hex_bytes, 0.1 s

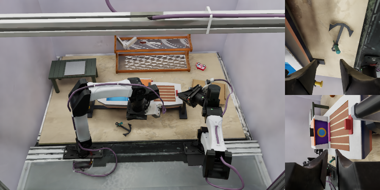R 198 981 858, -58 25 78, 40 92 -1, 16. L -63 1035 772, -4 98 18, -8 18 -98, 44. Camera 1172, 0 75 66, 100 0 0

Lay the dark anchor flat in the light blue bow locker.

800800800800800800D1E7FA80F82A7DF7D085A7C7
